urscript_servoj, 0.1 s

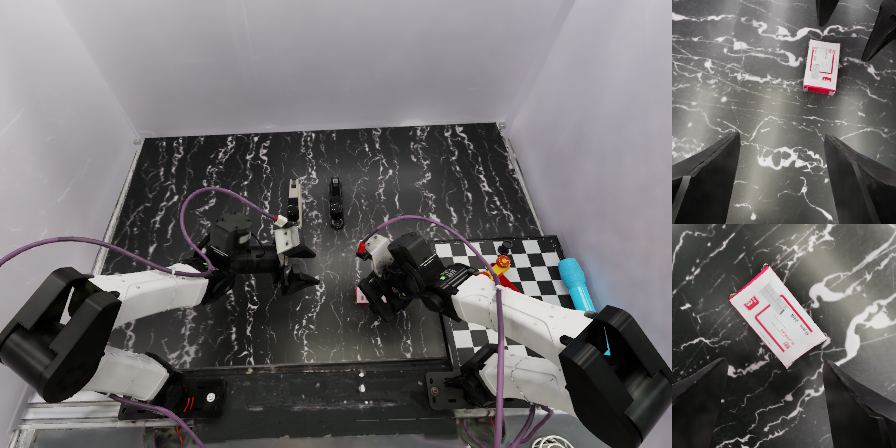R joints 37 67 27 -14 -11 -7, 193 -130 44, 36 49 -79, 75 -66 -7, 65. L joints -33 84 31 26 45 20, 239 19 108, 15 -93 -33, -99 -16 -2, 60. Camera -129 -37 835, 55 0 -84, -3 -100 -2
servoj([0.6400, 1.1658, 0.4725, -0.2451, -0.1892, -0.1160]) # right
rq_move(76) # right
servoj([-0.5694, 1.4716, 0.5423, 0.4551, 0.7781, 0.3560]) # left
rq_move(91) # left

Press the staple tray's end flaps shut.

servoj([0.6888, 1.2183, 0.5820, -0.3403, 0.0181, 0.0544]) # right
rq_move(53) # right
servoj([-0.4366, 1.3280, 0.4815, 0.4149, 0.8256, 0.3055]) # left
rq_move(90) # left
